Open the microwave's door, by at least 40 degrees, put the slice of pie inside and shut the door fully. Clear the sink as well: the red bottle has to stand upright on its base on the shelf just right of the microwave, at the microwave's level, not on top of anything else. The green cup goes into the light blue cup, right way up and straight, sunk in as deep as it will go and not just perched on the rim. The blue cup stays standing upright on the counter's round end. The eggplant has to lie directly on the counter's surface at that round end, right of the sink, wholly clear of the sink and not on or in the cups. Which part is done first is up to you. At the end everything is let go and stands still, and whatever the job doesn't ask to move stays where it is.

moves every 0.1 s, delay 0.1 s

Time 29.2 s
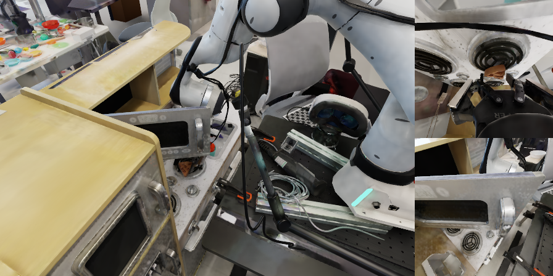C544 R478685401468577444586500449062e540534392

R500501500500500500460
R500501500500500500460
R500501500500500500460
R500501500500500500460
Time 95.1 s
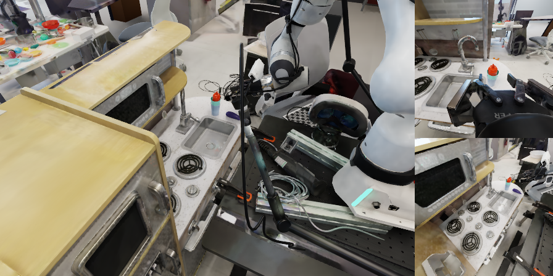C544 R522657490415541532535500594072e586523420

R465523519
R463526519
R469525517
R476522516
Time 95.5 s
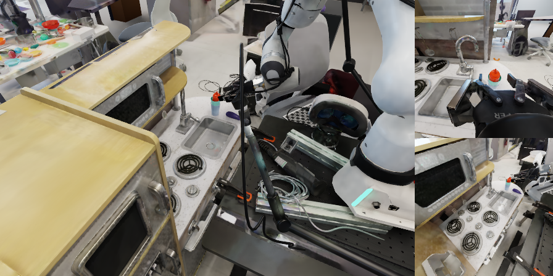C544 R514660492415542531534499594072e582527421

R485517514
R491513513
R495510511
R496509510
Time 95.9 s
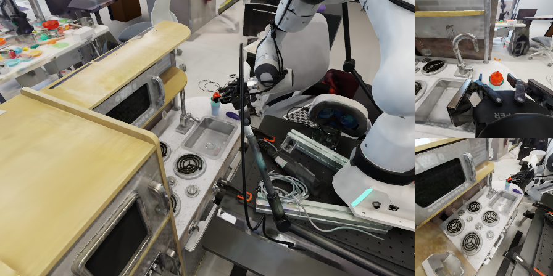C544 R510663494415542531533499594072e580531421

R496509508
R496509508
R497508507
R498506505
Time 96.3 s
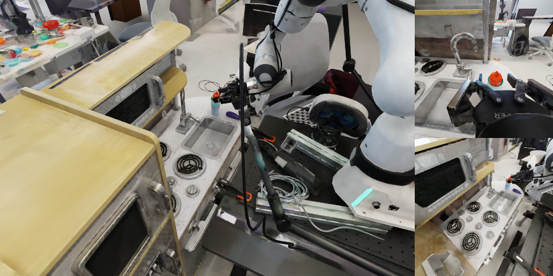C544 R510664495415542531534499594072e579532422

R500503504
R501500502
hold
R500497499
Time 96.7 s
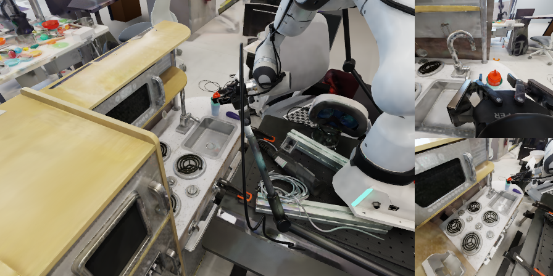C544 R509665497415541532535500594072e580535423

R499498498
R499498497
R500498497
R500499497
R501499497
R501499497
R501498497
R501498497
R501498497
R501498498
R501498498
R501498498
R501499498
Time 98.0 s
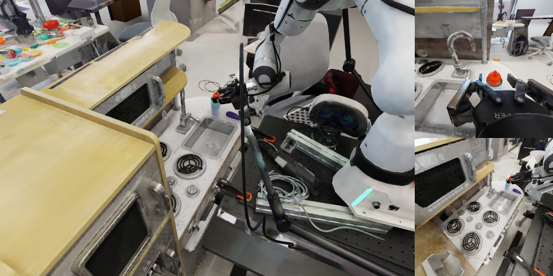C544 R509665497414541532535500594072e580534423

hold
hold
hold
hold
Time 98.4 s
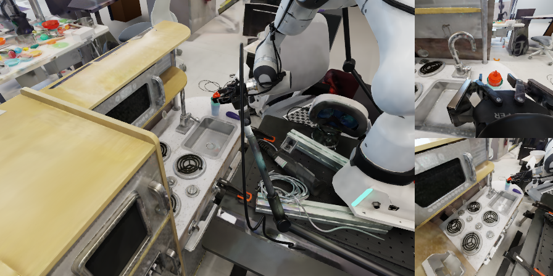C544 R509665496414541532535500594072e580534423

hold
R500501501500500499460
R500501501500500499460
R500500501500500500460
R499500501500500500460
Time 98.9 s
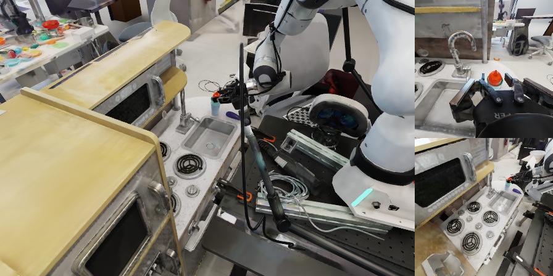C544 R509665496415541532535500594055e580534423

R500500501500500500460
R500500501500500500460
R500500501500500500465
R500500501500500500465
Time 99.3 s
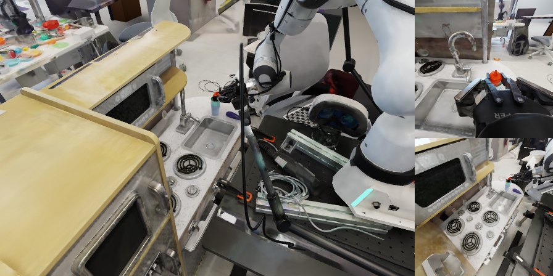C544 R509665496415541531535500594036e580534423

R499500501500500500465
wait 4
R500498501
R500497501
R500493500
R501491499
R502486497
R503482495
